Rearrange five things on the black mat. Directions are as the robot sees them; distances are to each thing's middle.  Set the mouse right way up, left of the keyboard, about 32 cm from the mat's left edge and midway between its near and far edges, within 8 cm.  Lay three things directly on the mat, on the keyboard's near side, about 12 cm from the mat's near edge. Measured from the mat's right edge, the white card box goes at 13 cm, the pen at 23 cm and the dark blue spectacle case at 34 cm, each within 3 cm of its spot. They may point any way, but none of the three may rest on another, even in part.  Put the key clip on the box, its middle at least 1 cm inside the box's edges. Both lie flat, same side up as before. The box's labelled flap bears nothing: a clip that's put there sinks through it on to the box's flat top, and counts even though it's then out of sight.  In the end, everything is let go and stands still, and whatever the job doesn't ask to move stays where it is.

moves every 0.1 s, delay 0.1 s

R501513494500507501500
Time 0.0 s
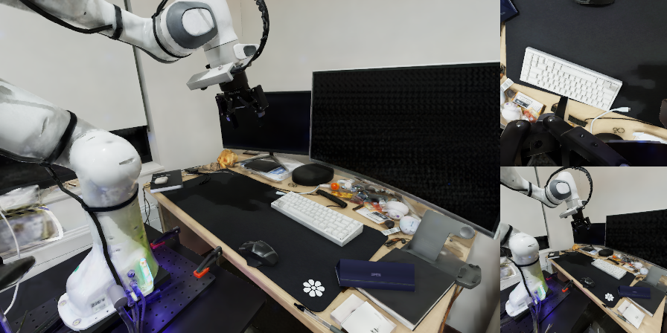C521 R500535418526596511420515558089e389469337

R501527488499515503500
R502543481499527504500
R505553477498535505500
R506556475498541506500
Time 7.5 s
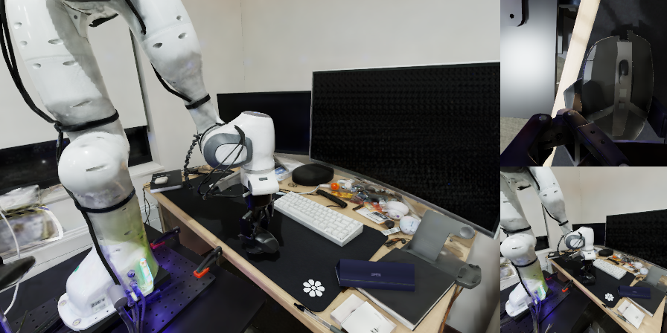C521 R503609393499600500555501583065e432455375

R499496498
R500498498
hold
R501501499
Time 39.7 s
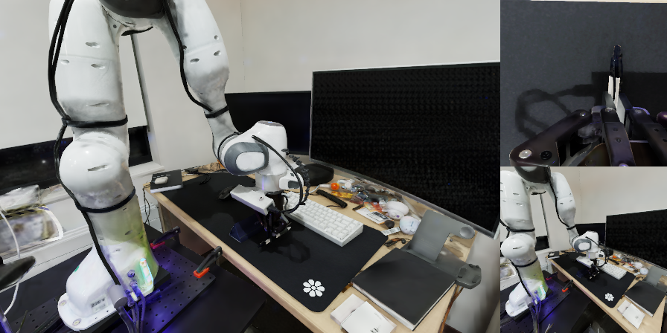C521 R514617402499600498434500575010e448460383

R509513505502498499490
R509512505
R509512505
R509510505502498498490
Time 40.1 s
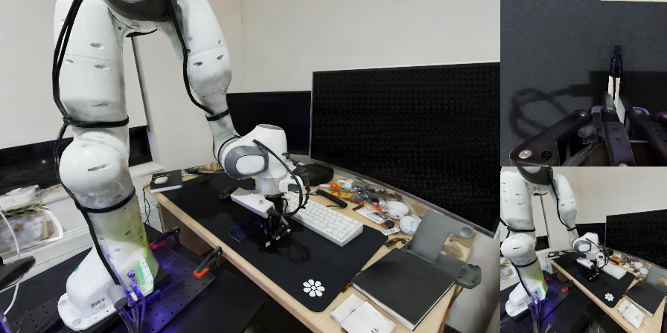C521 R513619402498600498434500575010e450461384

R509509504502498498490
R509508504
R508507504
R508506504
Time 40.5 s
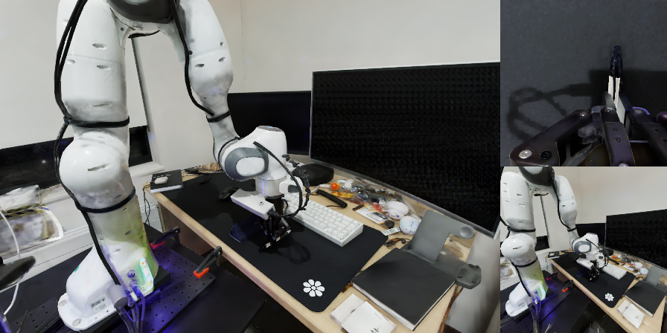C521 R514620403499600498434500575010e451462385

R508506504
R507506503
R506505501
R504503500
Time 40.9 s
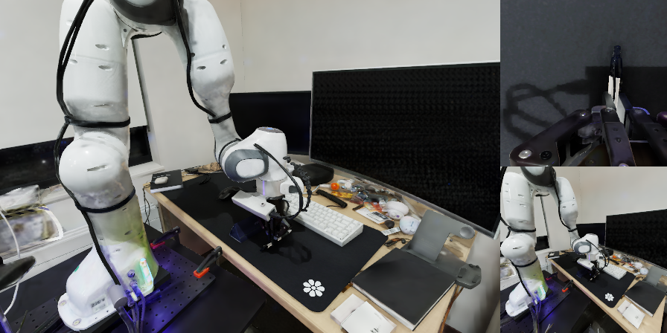C521 R515621404500600500433500574010e452462385

R502501500
hold
R499498500
R499498500
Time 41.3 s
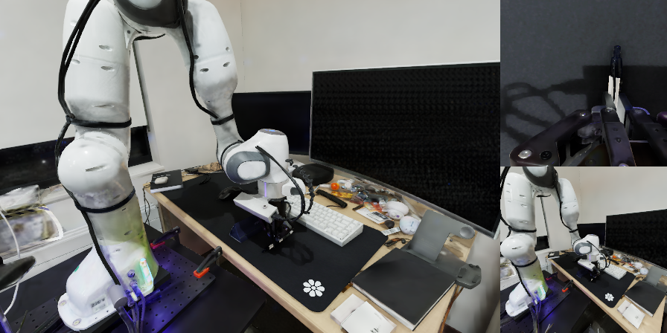C521 R516622404500600500433500574010e454463386

R499498500
R499498500
R499498500
R499498500
R499498500
R499498500
R499498500500500500518
R499498500500500500518
R499498500500500500518
R498498500500500500509
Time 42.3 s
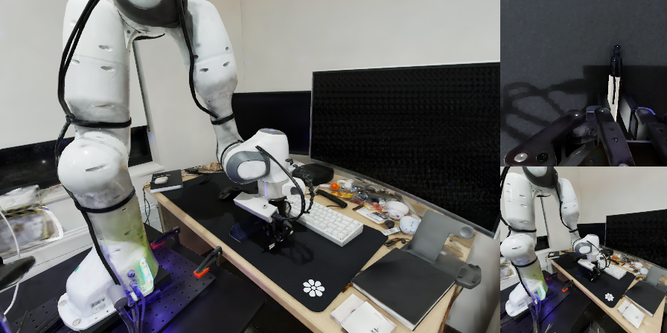C521 R516622404500600500433500574023e454463385

R498489499
R497479499
R498462496500501501500
R499448493
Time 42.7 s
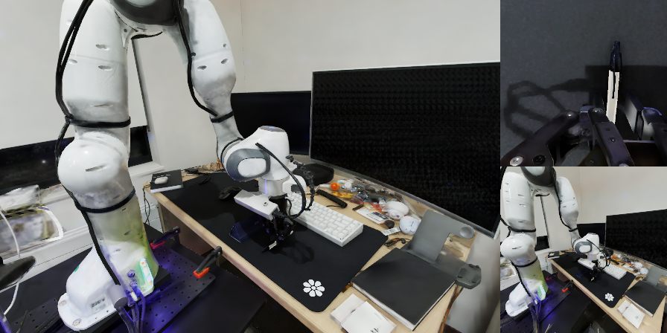C521 R517619404501600501433500574028e451462384

R509443475499514501540
R519444457499527501540
R527459443499537501540
R532473437498543501540
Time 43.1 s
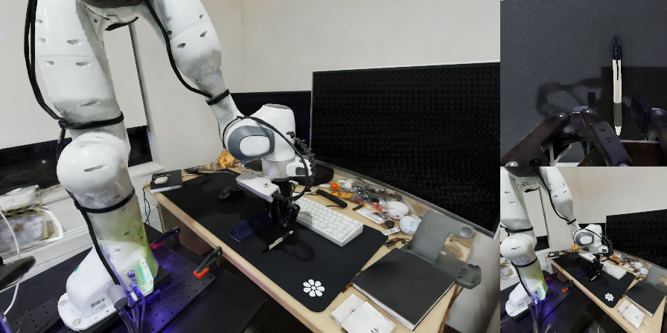C521 R520604398501600502444499583045e440457378

R533488439498545501540
R534498443497546502531
R534504446497546503522
R535508447498547504513
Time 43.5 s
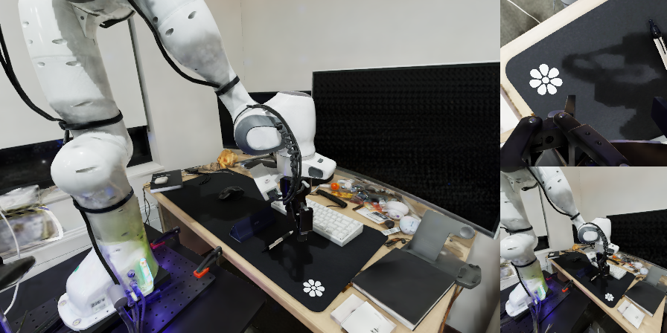C521 R529597381503600503486498599081e438457374

R537512447498547504500
R538515447498547504500
R539522446498547504500
R539528446499547504500
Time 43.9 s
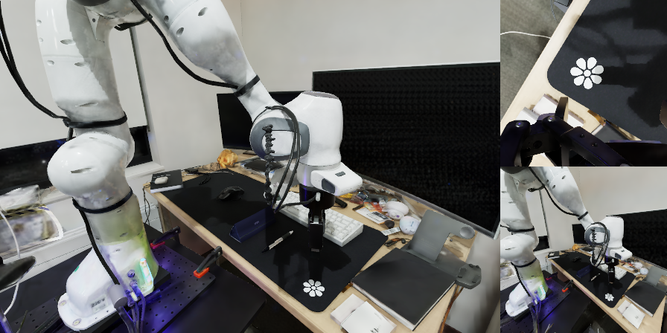C521 R538597365503600502532497595089e445459373

R536539451499544504500
R532547456498541504500
R526551467498533504500
R522552476497527503500
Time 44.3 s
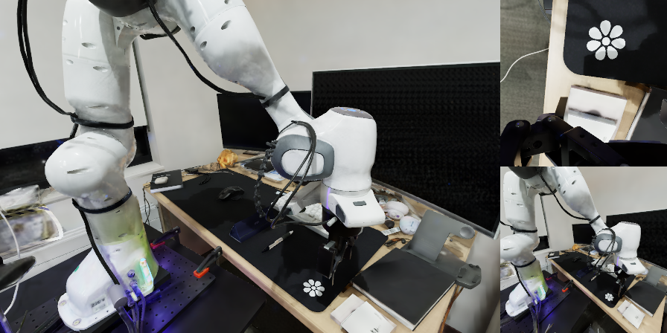C521 R546605352502600503569497572089e458464373

R518547482497518502500
R515541485497511501500
R513529489498506500500
R511518492498504500500
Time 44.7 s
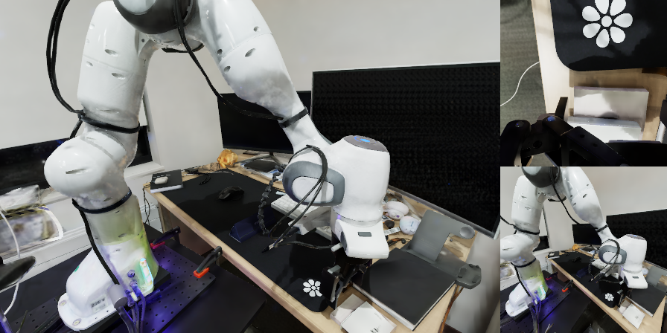C521 R549616348500600501580499560089e468471374

R509511495499503500500
R508507496
R507507497
R506507497
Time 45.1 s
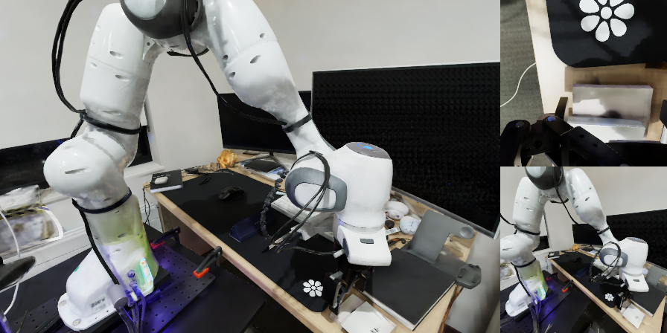C521 R550618347500600501581499559089e470473374

R504507497
R503506498
R502504499
R501502499
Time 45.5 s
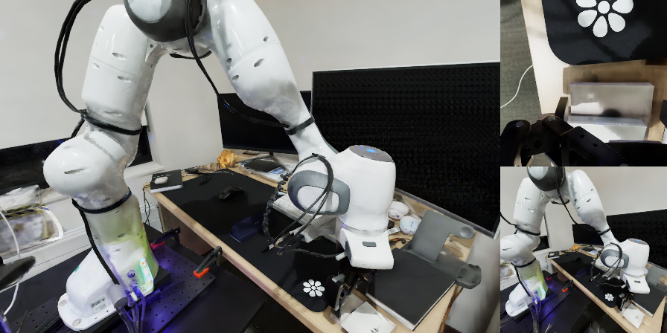C521 R551620346500600501582500558089e472474374

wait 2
R499498500
R499498500
R499498501
R499498501
R499498501
R499498501
R499498501
R499501500
R499505500
R499506500
R498508500
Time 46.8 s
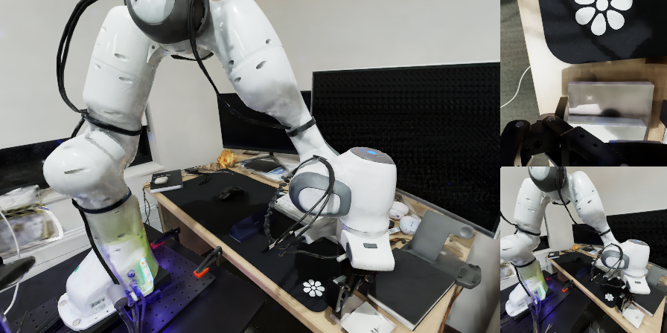C521 R552621346500600500582500557089e473475374

R498508499
R498508499
R498507499
R498506499
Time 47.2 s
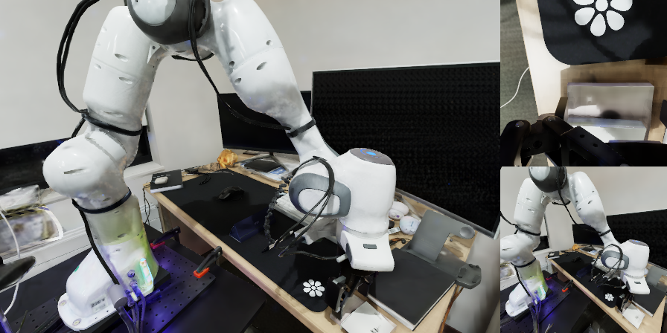C521 R552621346500600500582500557089e473475374

R498506499
R498505499
R499504499
hold
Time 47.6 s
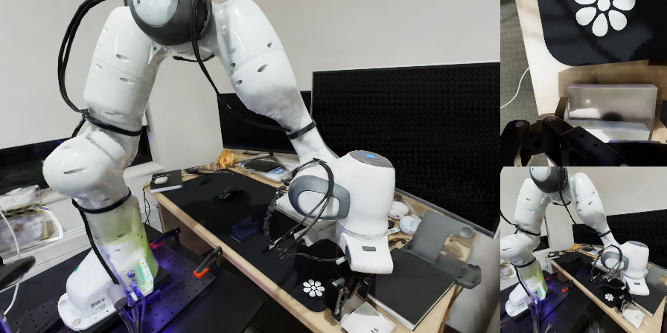C521 R551622346500600500582500557089e474475374

hold
hold
hold
hold
R501500500
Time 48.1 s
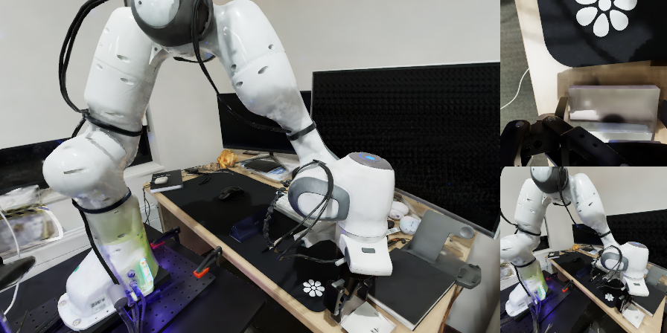C521 R551623346500600500582500557089e474476374

R501502500
R501504500
R501506500
R500507500
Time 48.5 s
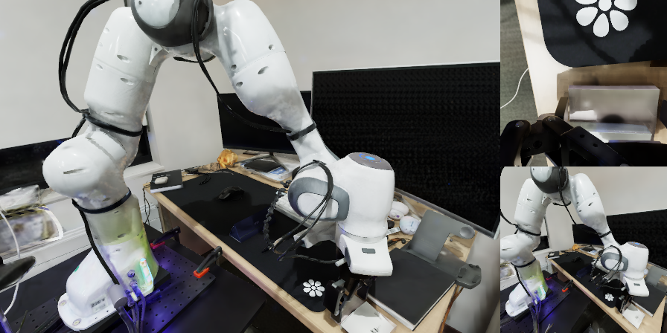C521 R551623346500600500582500557089e474476374

R500508500
R500506499
R500505499
R501503499
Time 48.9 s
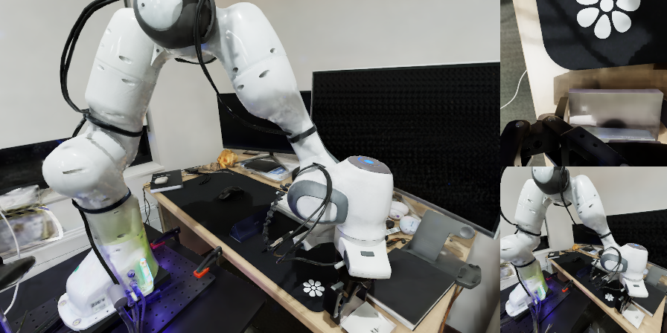C521 R551625346500600500582500557089e475477374

R501502500
hold
hold
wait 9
R500499500500499500483
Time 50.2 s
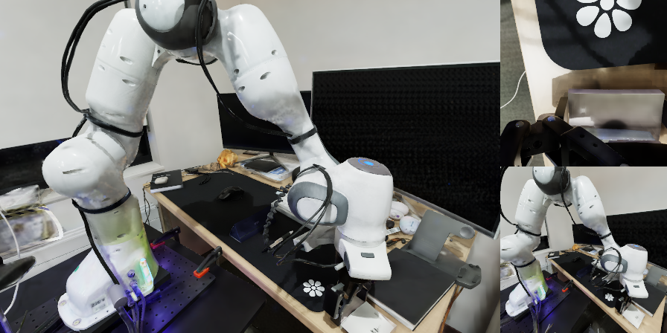C521 R551625346500600500582500557089e475477374

R500499500500499500483
R500499500500499500486
R499499500500500501489
R499493500500500501460
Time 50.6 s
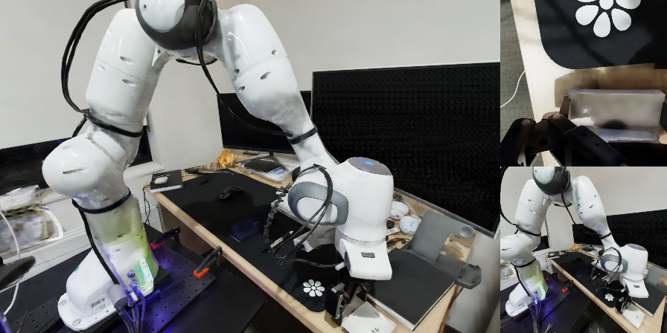C521 R552625346500600500582500558083e475477374

R499486500500500501460
R499477500500500501460
R497469500
R496465500
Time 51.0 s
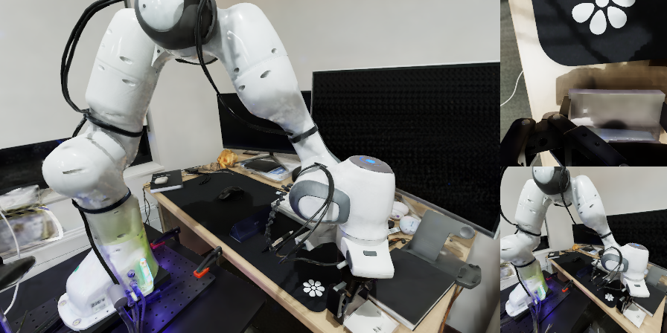C521 R553624346501600501582499558083e475476374

R494464500
R492472501
R491481501
R490489501
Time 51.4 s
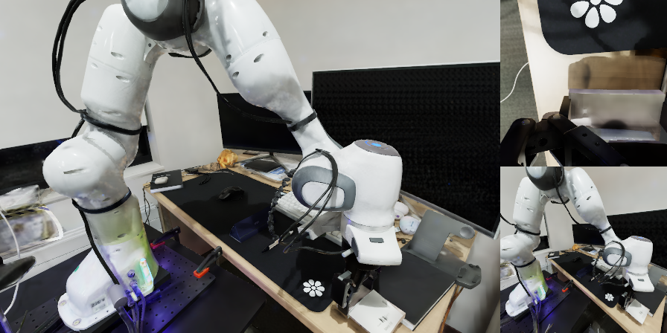C521 R554616346502600502581498559083e471473374

R489493501498501502490
R489494501498501502490
R489494501498502502490
R491493501
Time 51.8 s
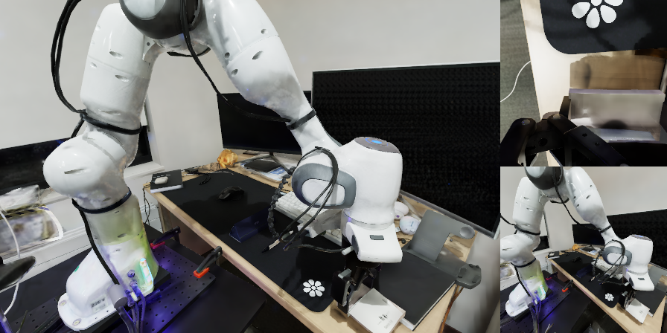C521 R553616346501600501581499559083e470473374

R493494501
R496495501
R498497500
hold
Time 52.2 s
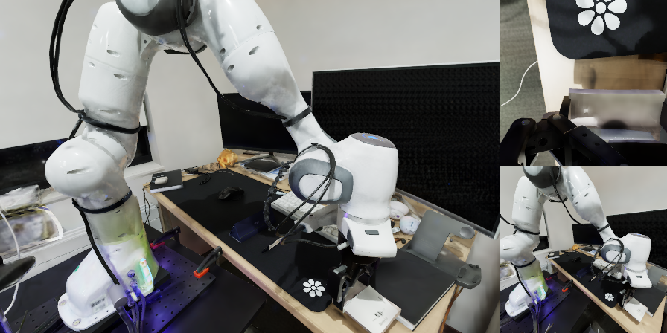C521 R551614346500600500582500558083e469471374

hold
R501502500
R501502500
R501502500
R502502500
R502502500
R502502500
R502502500
R496498512
R491495524500499500490
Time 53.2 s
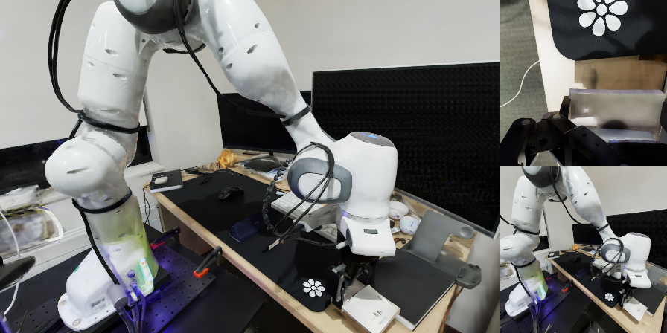C521 R551614346500600500582500557083e468471375

R483492542500498500490
R476488555500497499490
R470487565500496499490
R466487570501495498490
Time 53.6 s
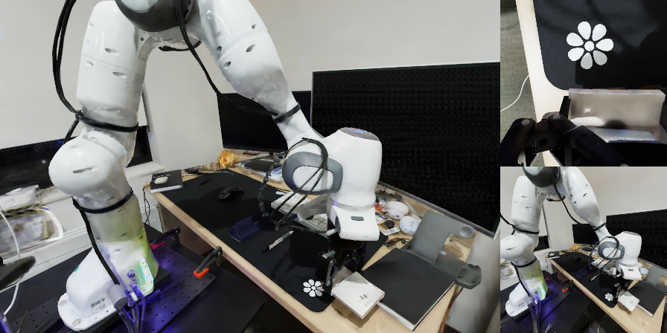C521 R547613358498600499580502560083e465469378

R464490571501495497490
R464492570501495497490
R468497562501496497490
R472501555501497497490
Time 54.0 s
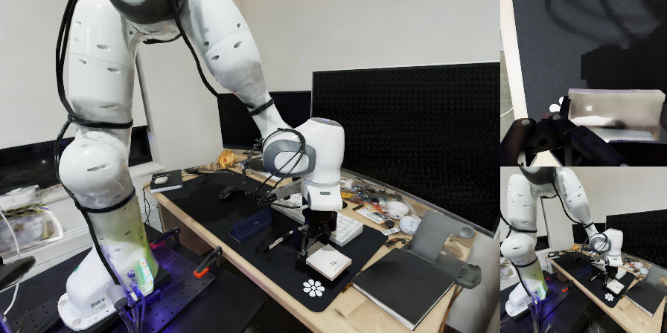C521 R538612380498600499577502564083e457465382

R479508540501498497490
R485514529
R492518516
R497521507
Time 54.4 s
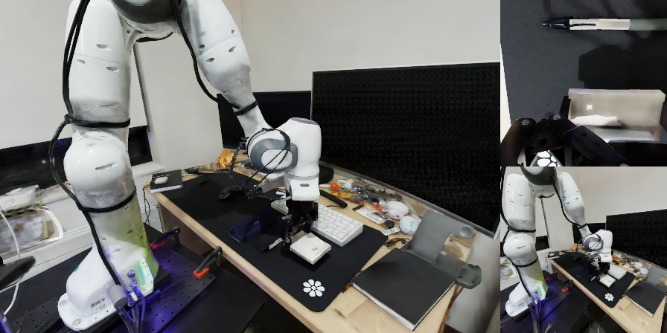C521 R531614393498600499575502566083e455464385

R501522503
R503521502
R504517501
R505513501
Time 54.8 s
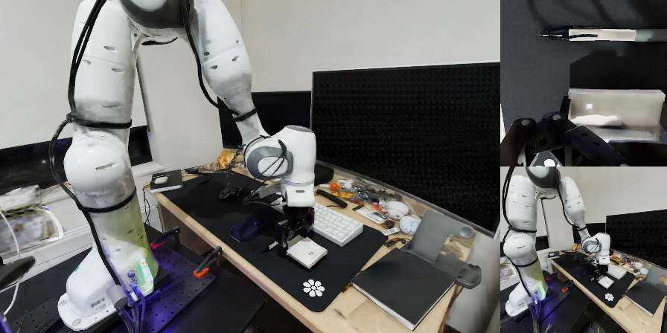C521 R529620394499600499575502566083e457465388

R506510501
R506509501
R507509501
R507509500
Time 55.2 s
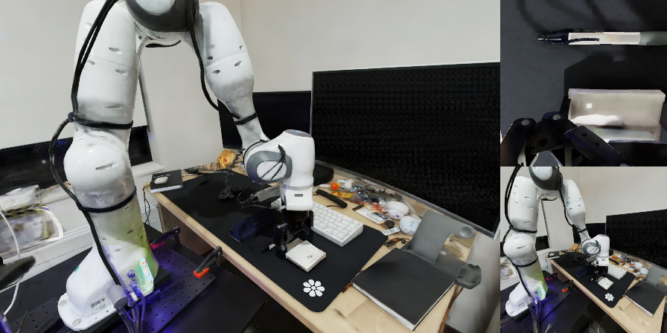C521 R529622395499600498576502565083e459467389

R507508500
R508506500
R508504500
R508503500502498499490
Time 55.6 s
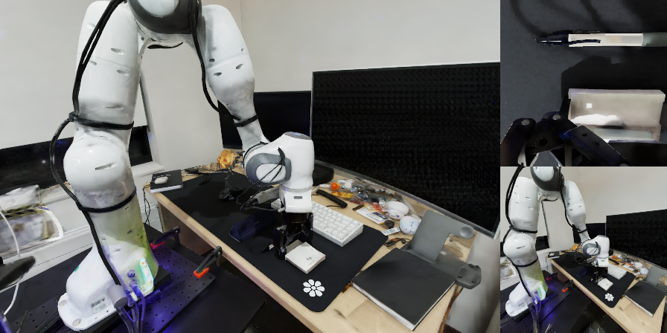C521 R529623394499600498576502565083e460467389

R508503501502498499490
R508503501
R507503500
R505503500
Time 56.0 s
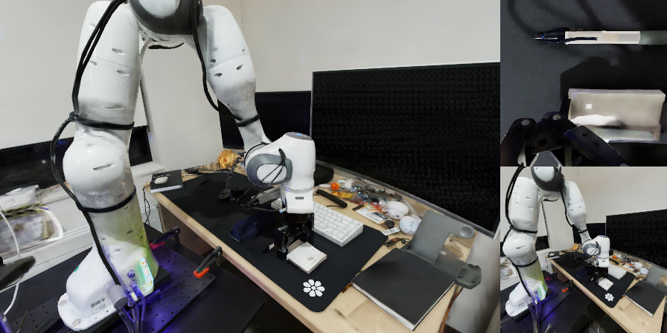C521 R530624395499600500575501566083e461468389

R502502500
hold
hold
hold
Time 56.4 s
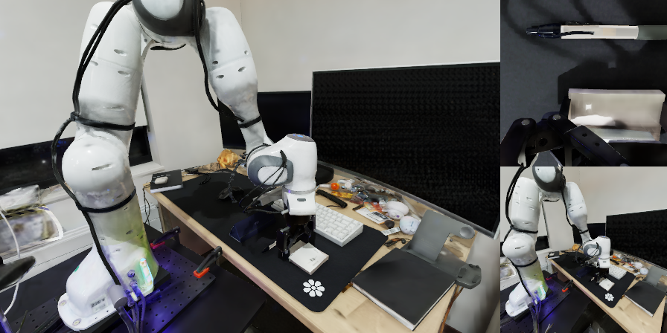C521 R531624395500600500575500566083e462468389

hold
R499499500500500500514
R499499500500500500506
R499499500500500500506
hold
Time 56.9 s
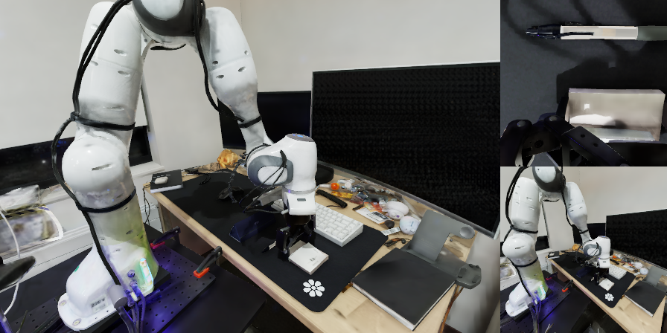C521 R531624395500600500575500566088e462468389

R499497500
R498495500
R498492500
R498490499
R498480499
R497470499
R497453499
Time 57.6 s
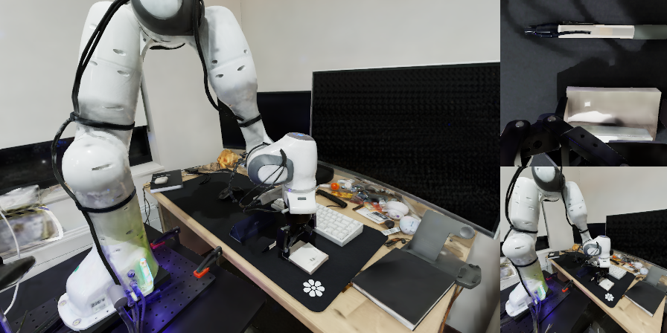C521 R532623395501600501575499566089e460467388

R496439499499499501500
R511431500499491501460
R526428502499483501460
R548442502499474501460
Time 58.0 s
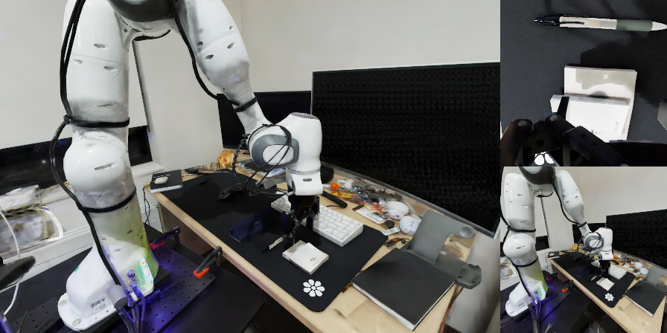C521 R535608395501600501570499571082e453463384

R565459501498467501468
R577479500497461502477
R584495499497458502487
R589507502497457503500
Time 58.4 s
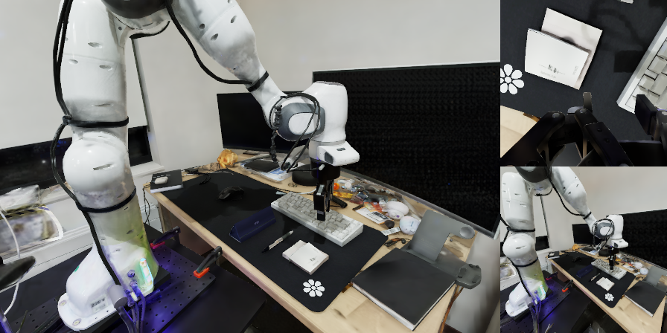C521 R553593397503600502543497590046e453463383

R592513504497456503500
R593517506497457503500
R593519507498458503500
R584524506499465503500
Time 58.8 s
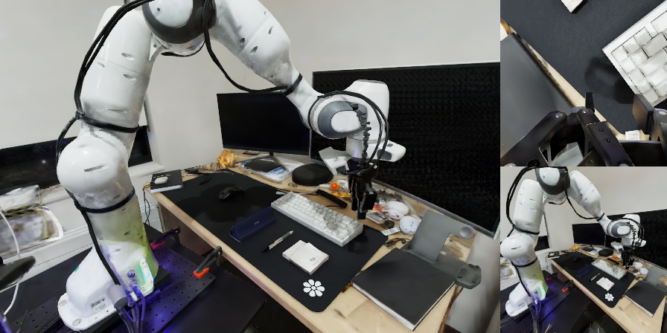C521 R577594398502600501499499600044e470474387

R575528505499470503500
R558533503499477502500
R545535503499482502500
R533532503499489501500
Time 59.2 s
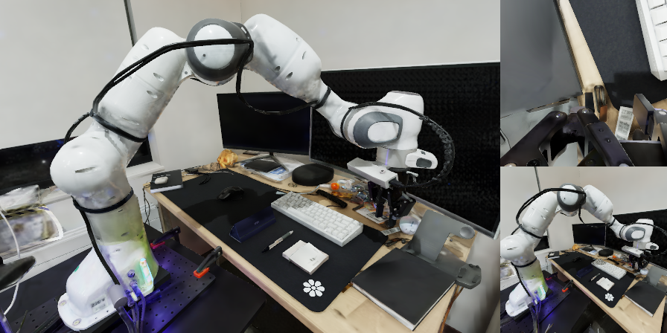C521 R596603399501600501469499595044e485490388

R526527502499494501500
R518515501499497501500
R512505501
R508498500
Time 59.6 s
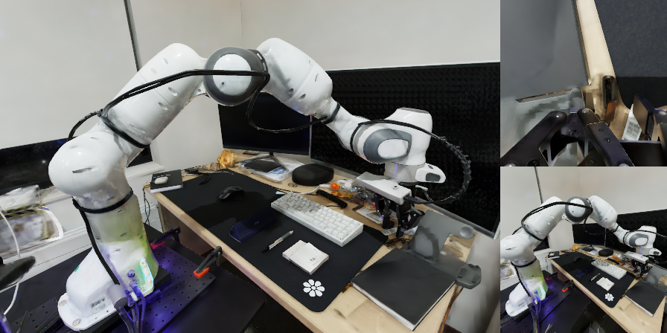C521 R602612400500600501462499593044e491500388

R505495500
R503495500
R502497499
hold
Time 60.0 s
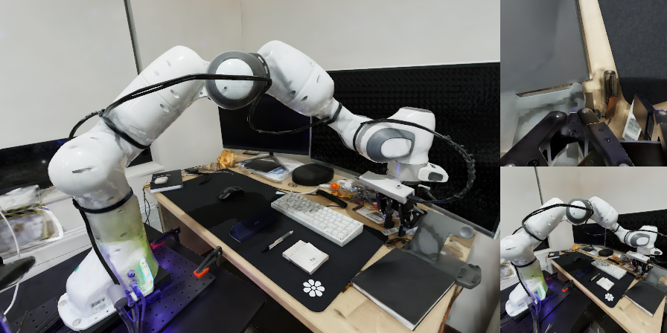C521 R604611400500600501462499592044e492502388

hold
R500502499
hold
hold
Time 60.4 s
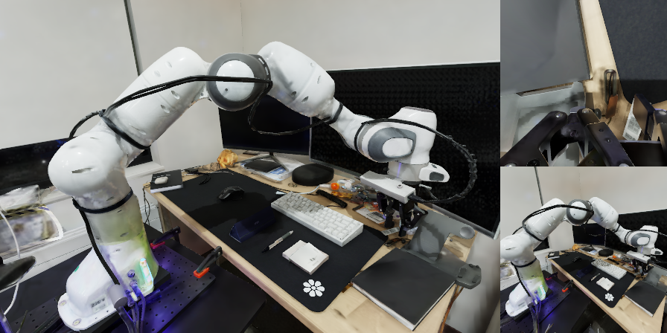C521 R604611400499600501462499592044e492503388

hold
hold
hold
R500504502499501500487
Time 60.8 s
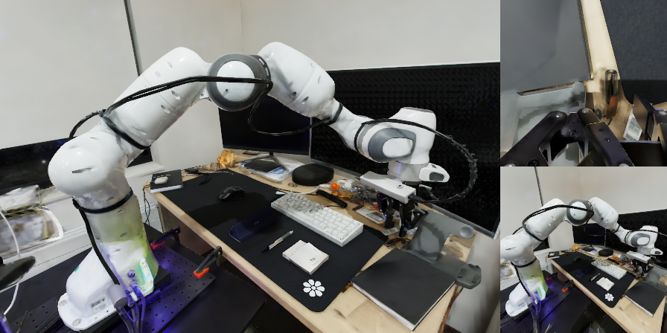C521 R604611400500600501461499592044e492503388

R501510504499501500487
R502516505499501500490
R503521505
R504521504500502499500
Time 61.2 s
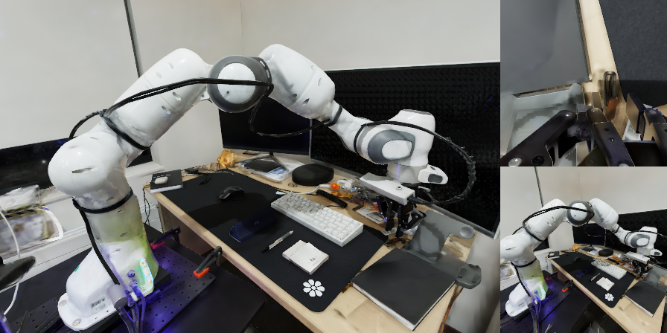C521 R604614400499600500461499592031e493504388

R505519503500503499500
R506516503500503498500
R506513503500503497500
R506509503500503497500
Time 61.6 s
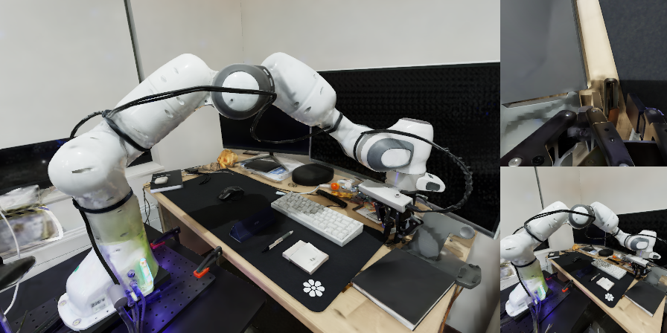C521 R603619401497600500461499592031e494508388

R506507503500503498500
R505506502500503498500
R505506502500502498500
R504506502500502498500
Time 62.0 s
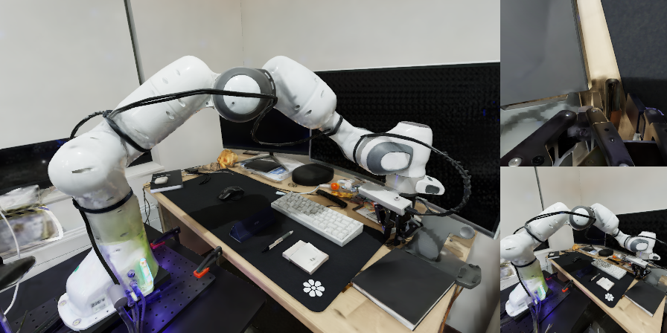C521 R604621401498600500461499592031e494509388

R505506502500502498500
R505505502500502498500
R505504502500502497500
R505503502500502497500
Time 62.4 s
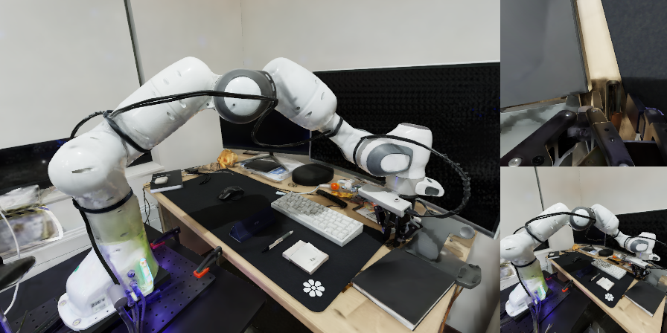C521 R604622401498600500461499592031e495510388

R505502502500502498500
R504502502500502498500
R504502502500502498500
R503502502500502498500
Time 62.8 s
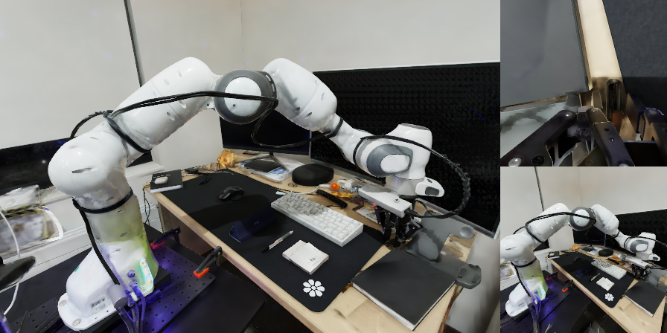C521 R604622401498600500461499592031e495510388

R502501502
R500501502
R499501501
hold
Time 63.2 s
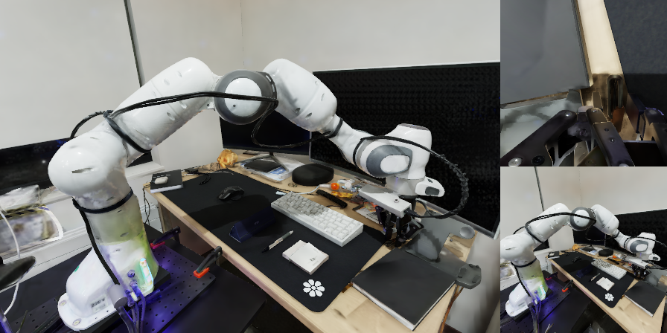C521 R605622401500600500463500593031e495510388

R499501500
R498501500
R498501500
R498501500
R498501500
R498501500
R499501498
R500501497
R501501495
R502501494
R503501493
R503501491
R503502491
R503503491
R503503491
R503503491
R503503491
R503503492
R503503493
R503503495
R502503497
